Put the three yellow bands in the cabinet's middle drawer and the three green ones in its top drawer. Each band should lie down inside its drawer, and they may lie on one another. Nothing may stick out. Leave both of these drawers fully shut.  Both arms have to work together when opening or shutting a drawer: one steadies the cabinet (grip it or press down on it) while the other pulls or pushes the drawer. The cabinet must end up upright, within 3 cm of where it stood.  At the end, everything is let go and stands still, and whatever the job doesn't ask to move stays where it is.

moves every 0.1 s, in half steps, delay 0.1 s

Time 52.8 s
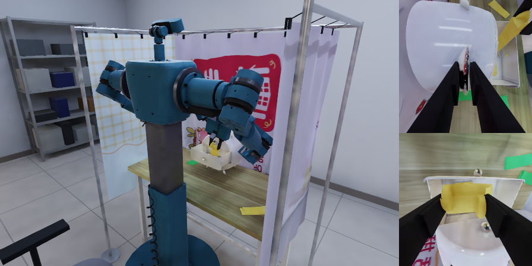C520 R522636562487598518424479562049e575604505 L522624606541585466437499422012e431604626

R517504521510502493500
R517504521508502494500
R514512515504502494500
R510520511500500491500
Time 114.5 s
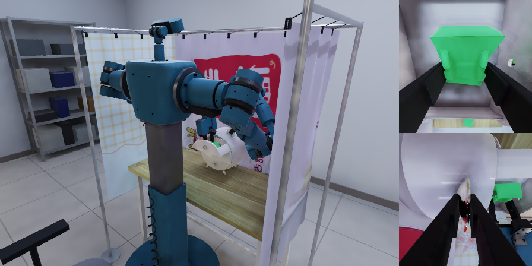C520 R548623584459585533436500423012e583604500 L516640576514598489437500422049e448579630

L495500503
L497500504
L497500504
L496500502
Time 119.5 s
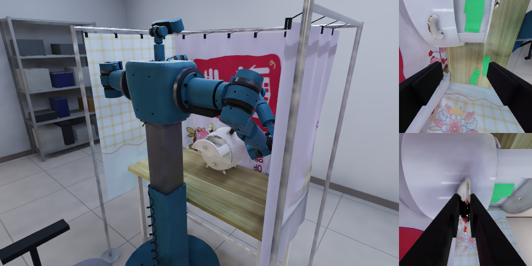C520 R548623584459585533436500423012e583604500 L491595596512599512439517423061e443546645

hold
hold
hold
L502502499499502498500e498508501
L508508494496504496500e497526499
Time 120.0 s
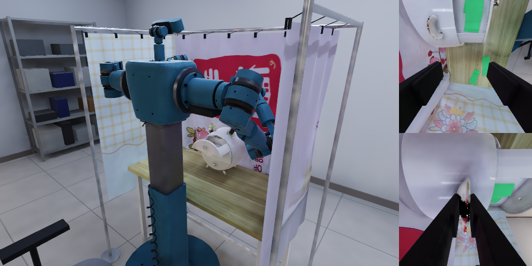C520 R548623584459585533436500423012e583604500 L491595595512599512439517423061e444549644

L515518490493508495500e498548496
L522526487491512491500e497570490
L527534482487512488500e493590486
L530540479487512487500e487606479
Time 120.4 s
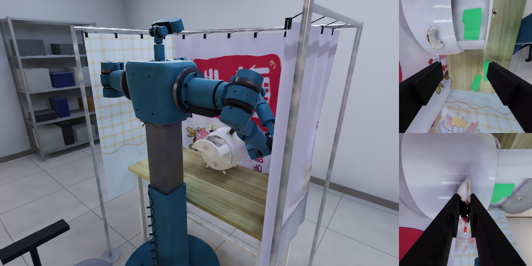C520 R548623584459585533436500423012e583604500 L495599593519598505435516426061e443560643

L530546480485510483500e482620469
L526552485483510484500e470630459
L520558490483506484500e463638445
L511566495484500486500e455638433
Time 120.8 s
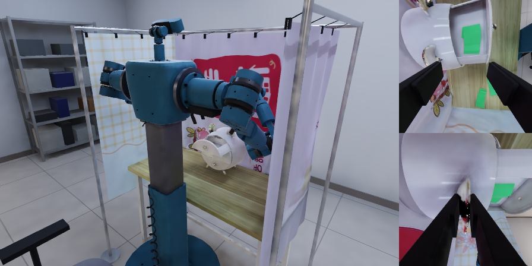C520 R548623584459585533436500423012e583604500 L502609591531595493431518430061e438585635

L501574502487496488500e445634420
L487584509488494490500e434628408
L469594513490490494500e424620397
L450604516492486502500e419608388
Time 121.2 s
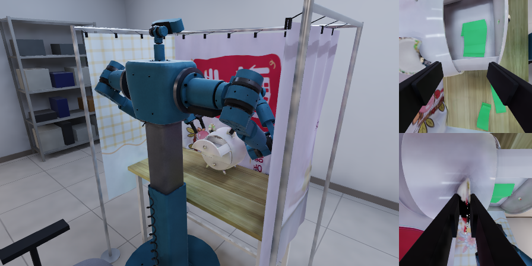C520 R548623584459585533436500423012e583604500 L501625593540590487435518427061e426613618

L432608516495486507500e418590385
L414614512495484512500e411576381
L400612505496484515500e412558383
L387606498498486519500e414544386
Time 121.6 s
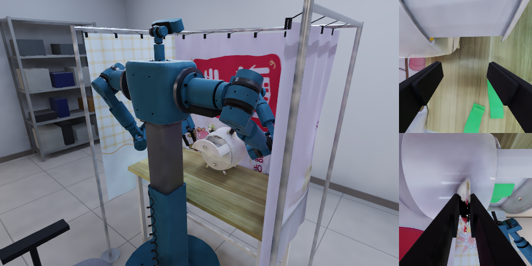C520 R548623584459585533436500423012e583604500 L486648597537592489442513419061e408631594

L382596492497488521500e422530394
L385584488497490521500e430518405
L392572485499492521500e438510417
L409554483500494518500e451504433
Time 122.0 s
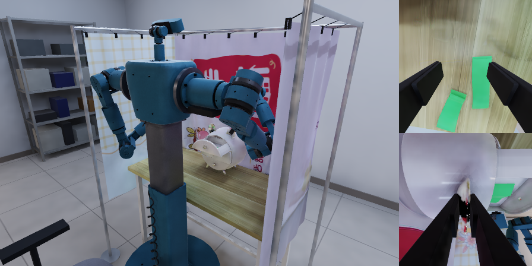C520 R548623584459585533436500423012e583604500 L462667596523597491448505415061e393637573

L429538484498496514500e462500452
L459520489499498507500e479500472
L485506496e492500488
L496502500
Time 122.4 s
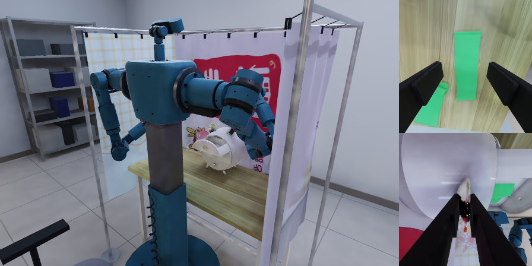C520 R548623584459585533436500423012e583604500 L450674594515598491449500414061e386638564

hold
hold
hold
L495508503500500500510
L493514504500500500510
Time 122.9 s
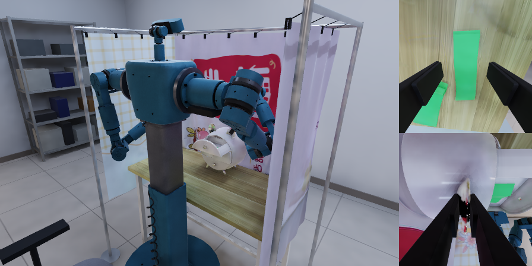C520 R548623584459585533436500423012e583604500 L449674594516598491449500414064e385638563

L492516502
L490518503
L490518503
L491518504
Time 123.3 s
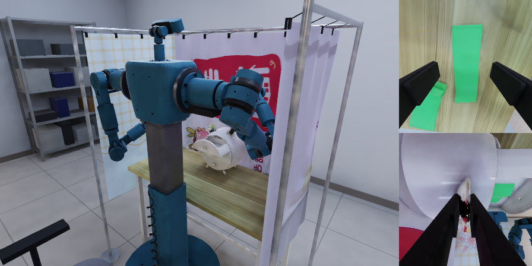C520 R548623584459585533436500423012e583604500 L448678595516598492450501414071e382638562

L493516504
L492516502
L494518501
L495518503
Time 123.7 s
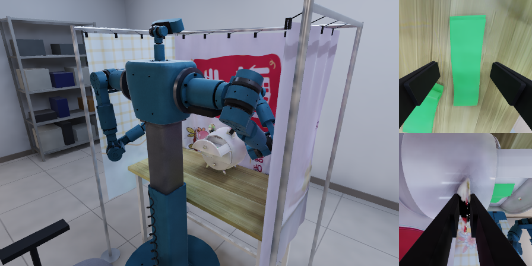C520 R548623584459585533436500423012e583604500 L447681595516598492450501414071e380637562

L496514502
L496512500
L496512500
L496512502
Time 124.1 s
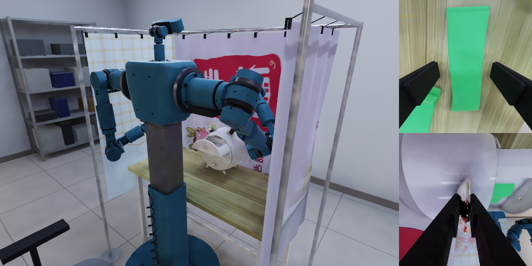C520 R548623584459585533436500423012e583604500 L446684596516598492450501414071e378637562

L498510501
L498508501
L498508501
L499506498
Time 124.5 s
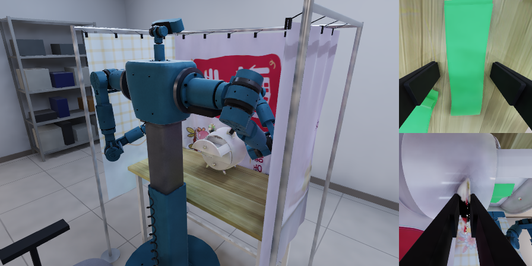C520 R548623584459585533436500423012e583604500 L446686596516598492450501414071e377637561

hold
L498502501
L498504501
hold
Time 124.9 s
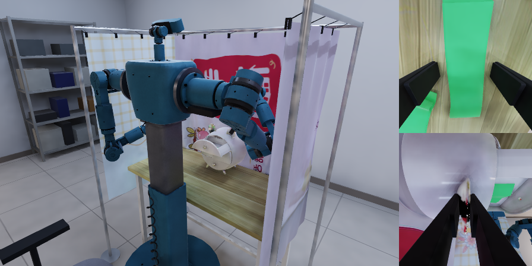C520 R548623584459585533436500423012e583604500 L446687596516598492450501414071e377637561

L500502500
L500504500
hold
L500500500
hold
L500498500
L497498499
hold
L500500500500500500460
L500500500500500500460
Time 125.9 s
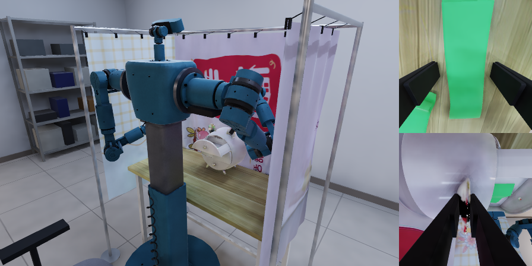C520 R548623584459585533436500423012e583604500 L446687596516598492450501414065e377637561

L500500500500500500460
L500500500500500500460
L500500500500500500460
L500500500500500500460
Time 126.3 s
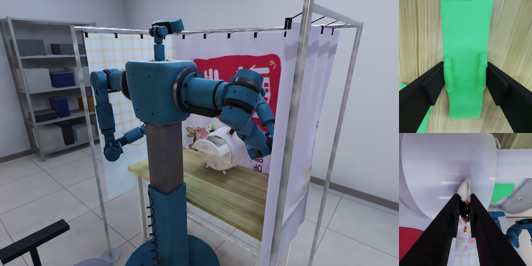C520 R548623584459585533436500423012e583604500 L446687595516598491450500414049e377637561

hold
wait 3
L498476501500500500505
L497452504
L512432510486502494500
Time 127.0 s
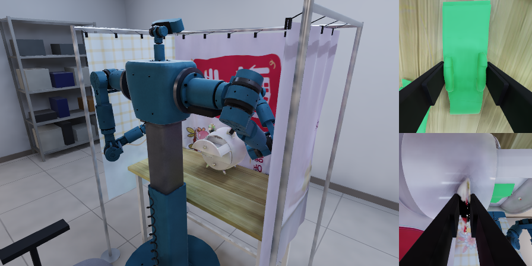C520 R548623584459585533436500423012e583604500 L445684595515599491450500414049e378637562

L522420513470504490500
L548428516471508483500
L572440509473512478500
L574446505474512479500
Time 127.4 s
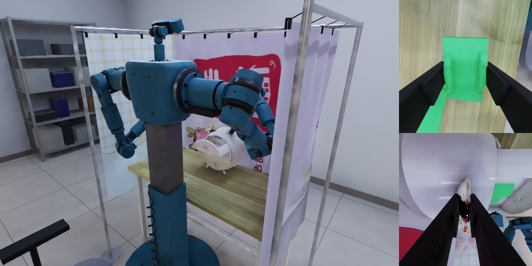C520 R548623584459585533436500423012e583604500 L452669597523593471444488418049e391638573

L574446505476512479500
L577442506486508480500e551486553
L581436504492506484500e547484550
L581432504501502488500
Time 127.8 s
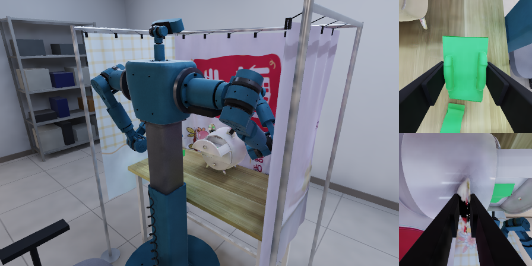C520 R548623584459585533436500423012e583604500 L468657597533583455436485425049e405635583

L584430507508498489500
L585428500508498489500
L582424495509498491500e552470541
L572424478509498491500e541472538
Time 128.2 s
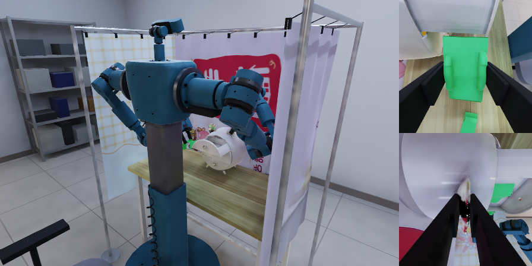C520 R548623584459585533436500423012e583604500 L487642597540582459436492423049e419630588

L560428463510498493500
L543460470517500507500
L526492480522502522500e542466535
L521502483521502525500e536464545
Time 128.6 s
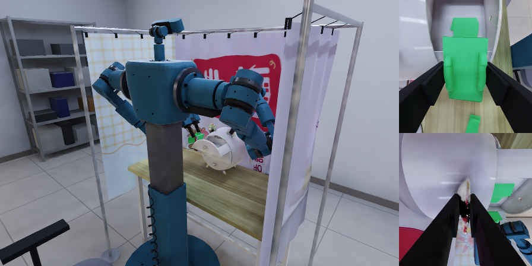C520 R548623584459585533436500423012e583604500 L498631591538587468437499422049e430624592

L519506488521500525500
L520504486521500525500
L521504485521502523500e546456524
L521506483521502525500e544452529
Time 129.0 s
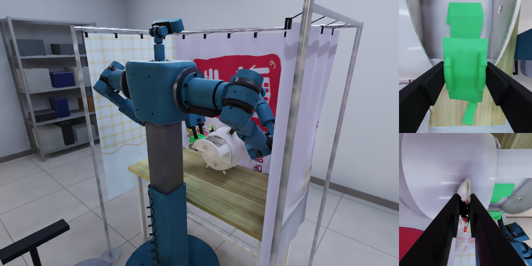C520 R548623584459585533436500423012e583604500 L502632588520596483437499422049e439616597

L519504488523500524500
L521502485514502515500
L522502482506502508500e523468515
L519506484505500506500e519468524
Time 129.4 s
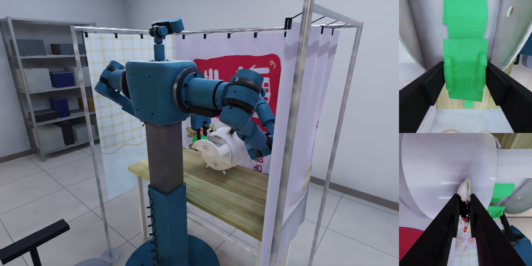C520 R548623584459585533436500423012e583604500 L506633584505600495437499423049e448608599

L519506488506500504500
L521504485
L521504483501500502500e516474514
L519506484e513472525
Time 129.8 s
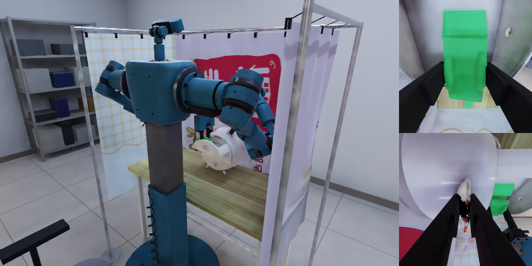C520 R548623584459585533436500423012e583604500 L510635581503600497436500423049e451603601

L519504488
L518504487
L511502490e505482520
L511502490498500496500e500480531
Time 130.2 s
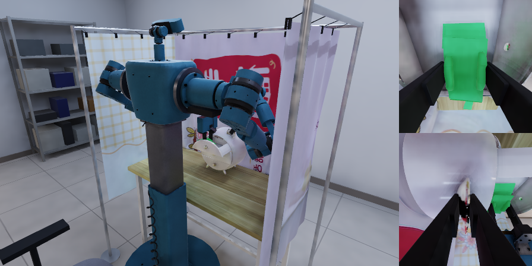C520 R549623584459585534437500422012e583604500 L514636578502600498437499422049e454600603

L514504493497500495500
L513504489496500496500
L511504490496500496500
L509502491e499482525
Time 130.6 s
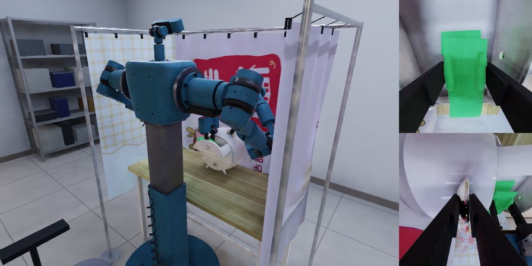C520 R548623584459585534437500423012e583604500 L517636576505600496437500422049e454597607

L509502491498500496500e500476531
L510502497
L509502496498500496500
L506502495
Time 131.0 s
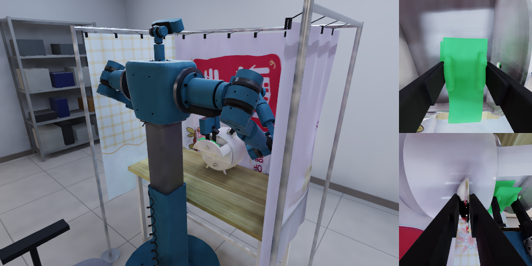C520 R548623584459585534437500423012e583604500 L519637574508599494437500423049e454595610

L504502496497500499500e500482522
L506502495496500497500e500476527
L505500502
L504500498
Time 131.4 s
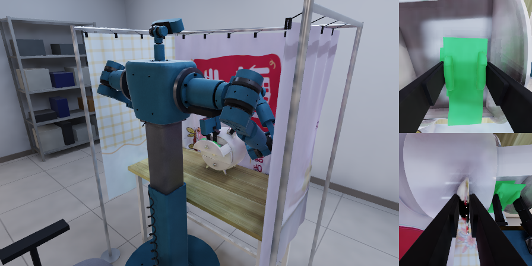C520 R548623584459585534437500423012e583604500 L520638572510599491437500423049e454592613

L504502496499500498500
L504502496e498484519
Le501478524
L502500504499500498500
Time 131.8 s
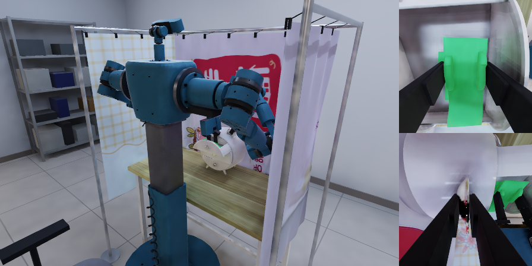C520 R548623584459585534437500423012e583604500 L521638571511599491437500423049e454591614

L504500498
L503500496
L504500498e503482514
L504500498e500480518
